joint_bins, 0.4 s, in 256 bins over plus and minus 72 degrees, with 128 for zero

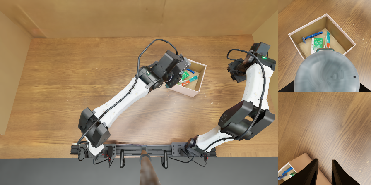R joints -29 107 97 -61 0 38, 378 -470 182, 30 -17 -94, -89 -41 -21, 22. L joints -46 109 103 -38 9 7, 343 -159 252, 36 -62 -70, -86 -51 2, 40. Camera 32 23 908, 32 0 -95, -2 -100 0

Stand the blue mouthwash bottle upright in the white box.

128 128 128 128 128 128 56 118 176 196 108 125 124 0
